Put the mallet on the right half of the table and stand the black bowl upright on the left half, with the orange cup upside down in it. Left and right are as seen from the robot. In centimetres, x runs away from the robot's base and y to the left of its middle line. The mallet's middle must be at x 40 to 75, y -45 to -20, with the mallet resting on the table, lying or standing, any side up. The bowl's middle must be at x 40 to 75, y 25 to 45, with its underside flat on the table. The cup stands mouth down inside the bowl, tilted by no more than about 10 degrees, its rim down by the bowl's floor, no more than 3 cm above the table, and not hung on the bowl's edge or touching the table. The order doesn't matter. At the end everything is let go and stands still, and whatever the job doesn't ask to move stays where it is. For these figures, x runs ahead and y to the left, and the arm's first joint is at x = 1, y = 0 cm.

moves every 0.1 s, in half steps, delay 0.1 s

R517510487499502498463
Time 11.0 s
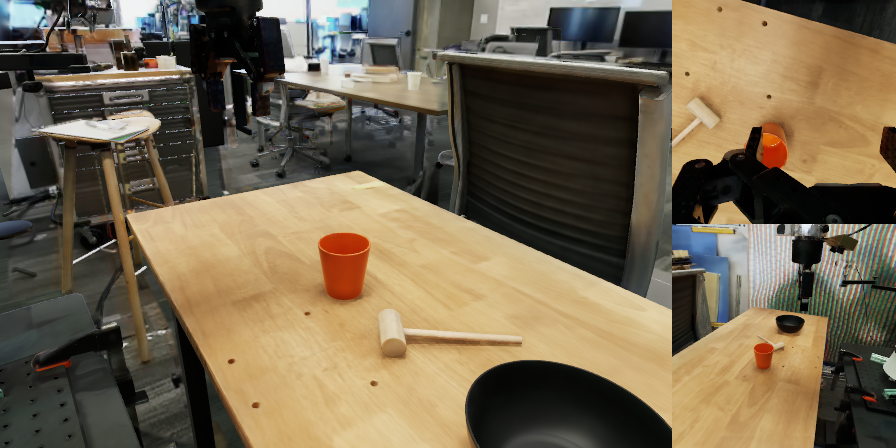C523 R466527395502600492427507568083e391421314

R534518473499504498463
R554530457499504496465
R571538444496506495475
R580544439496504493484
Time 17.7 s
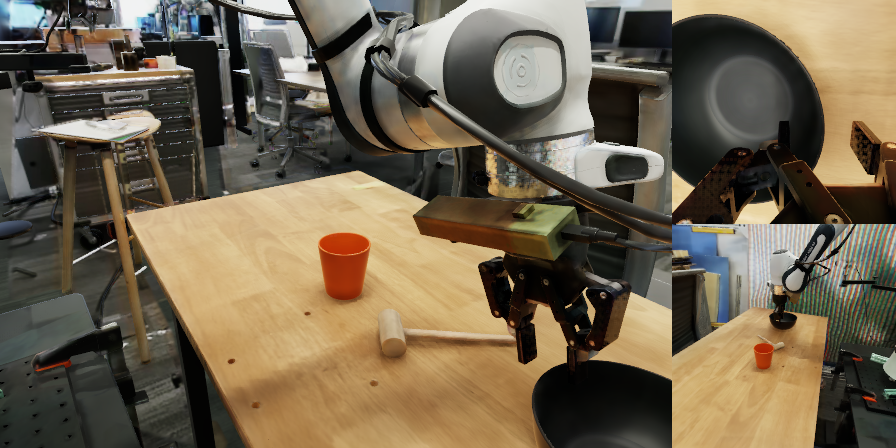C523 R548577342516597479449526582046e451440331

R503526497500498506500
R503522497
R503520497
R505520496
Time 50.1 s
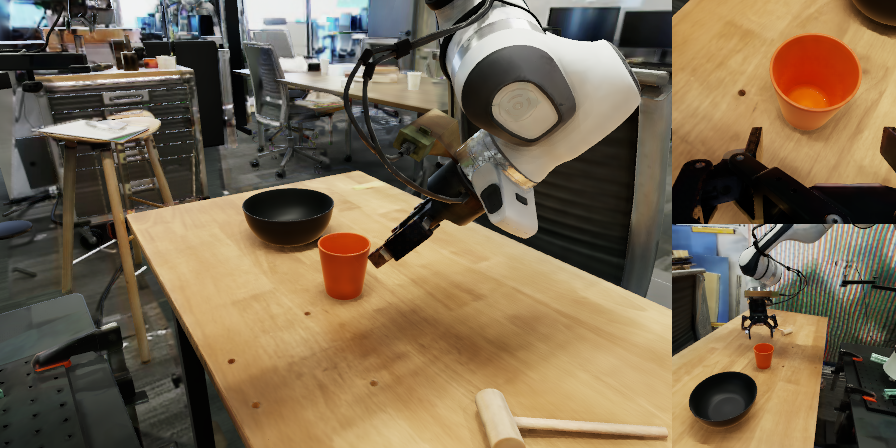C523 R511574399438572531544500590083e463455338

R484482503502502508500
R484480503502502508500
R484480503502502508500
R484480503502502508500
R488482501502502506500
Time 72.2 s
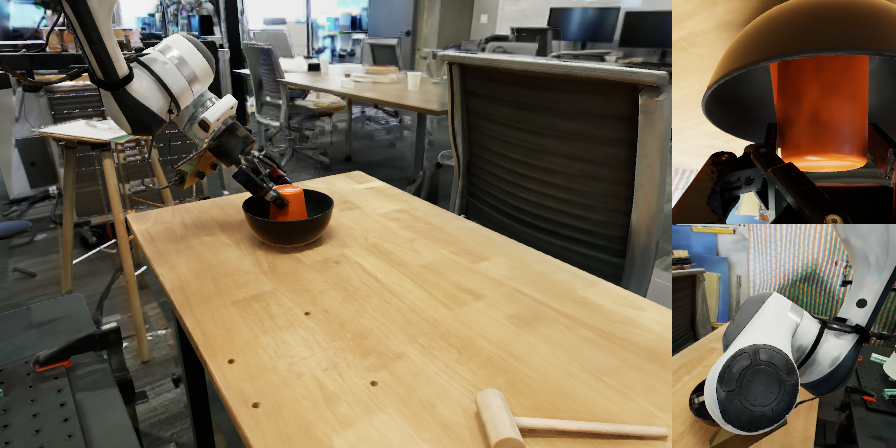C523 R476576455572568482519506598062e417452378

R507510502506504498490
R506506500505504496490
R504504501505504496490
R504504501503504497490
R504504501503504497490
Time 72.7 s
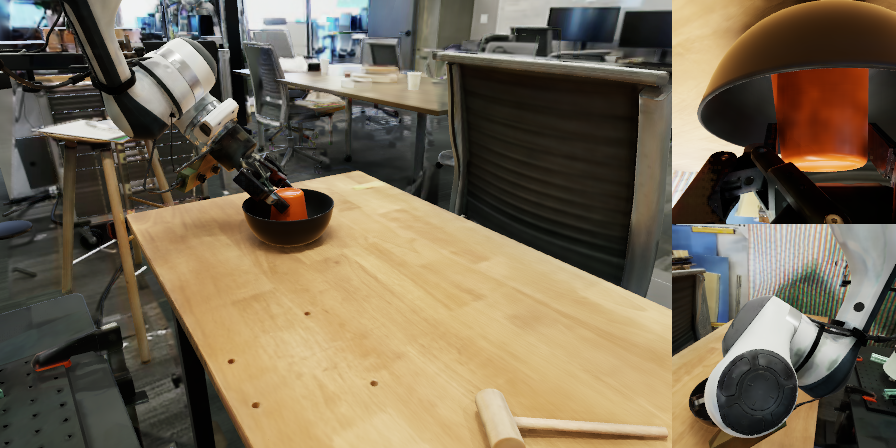C523 R476577455571568482519505598062e417452378

R504504501
R502502499
hold
hold
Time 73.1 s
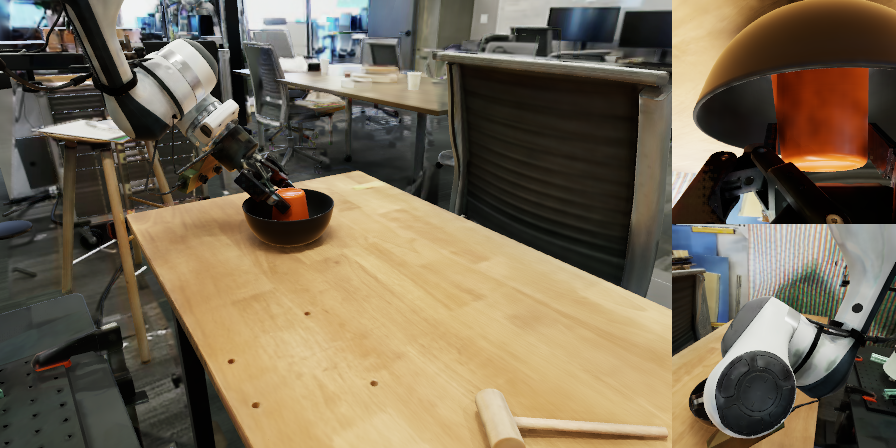C523 R476577455572567482521504598062e417453379

hold
R498500499500500500521
R496498499500500500521
R486478502500500500521
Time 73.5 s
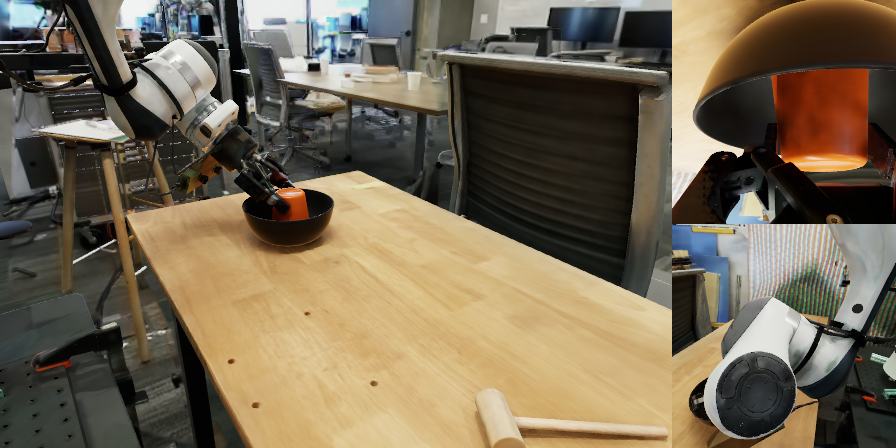C523 R476578455572567482521503598065e417453379

R474456505500500500515
R460414507500502500506
R447374505
R451342497
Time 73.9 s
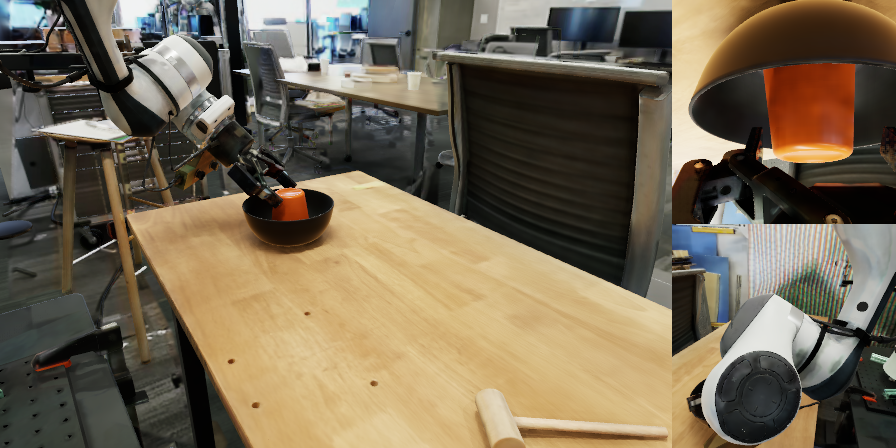C523 R474574458573567484520502598083e415451378

R457326489495502504500
R472368481493500506500
R481418472493500506500
R486466467492500507500
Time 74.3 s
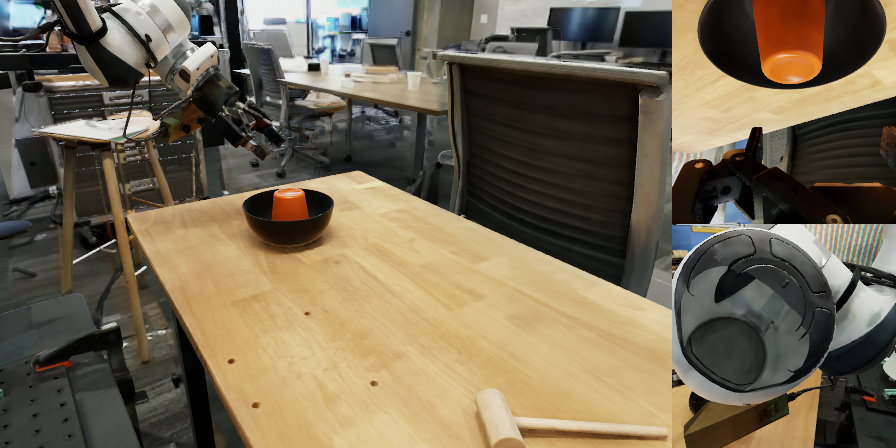C523 R470553461574566485521499598083e412444372

R487492464492500507500
R488498466492502507500
R490494472492502507500
R491488478493500504500
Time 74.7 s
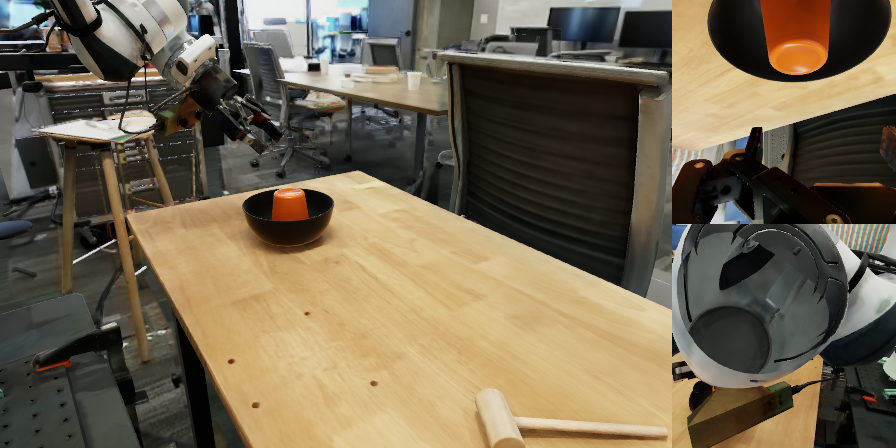C523 R469552459573566484521501598083e411442370

R494486485
R495490491
R498494494
hold
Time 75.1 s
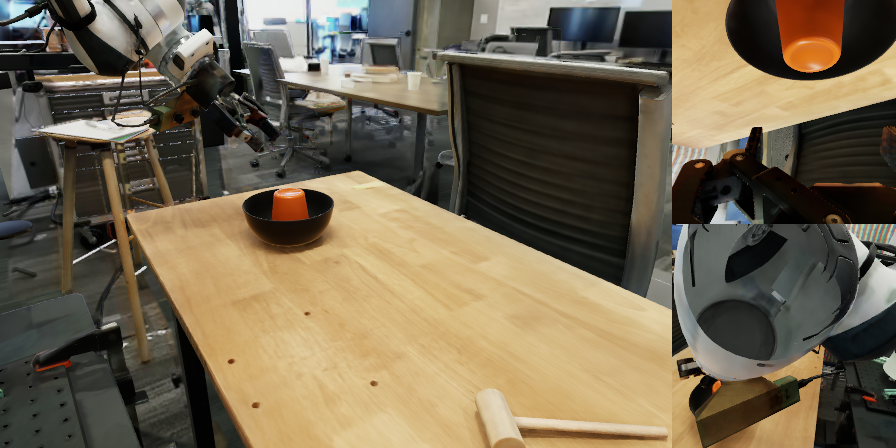C523 R468550457572567482521504598083e411440368

R502504501
R501506504
R501504504
R500504506
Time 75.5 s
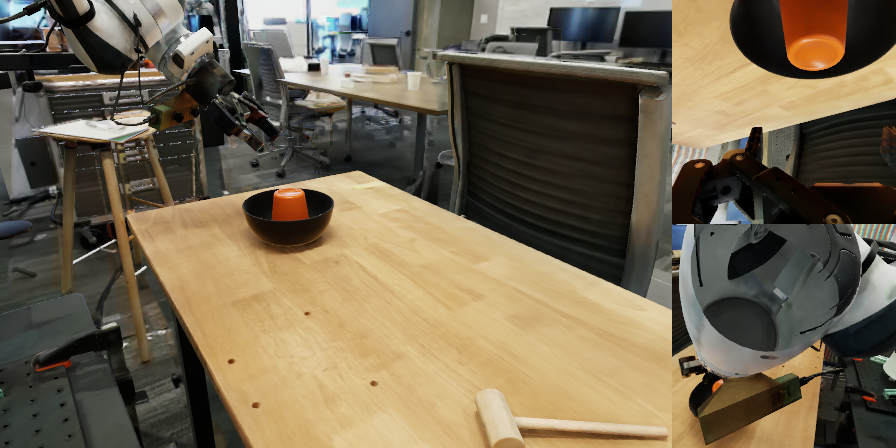C523 R468550456572567482521504598083e411440368

R502504506
R502504506
R502504506
R502504506
R502504506
R502504506
R502502506
R502500506
R502500506
R501498504
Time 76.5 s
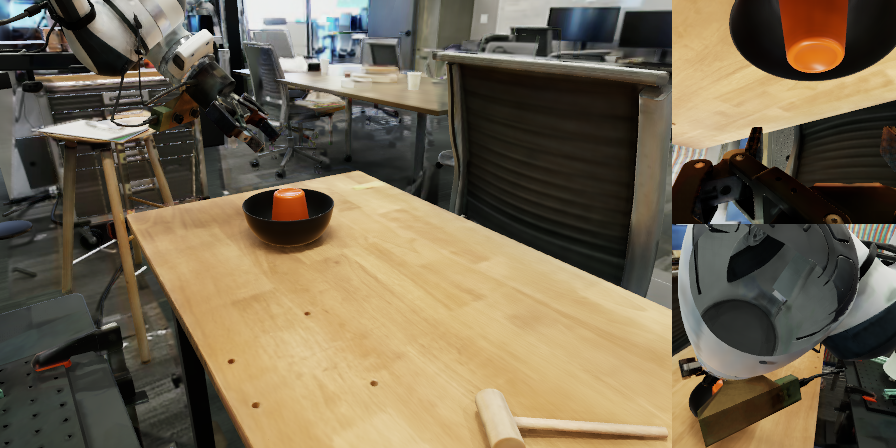C523 R468550456572567482521504598083e411440368

hold
hold
hold
hold
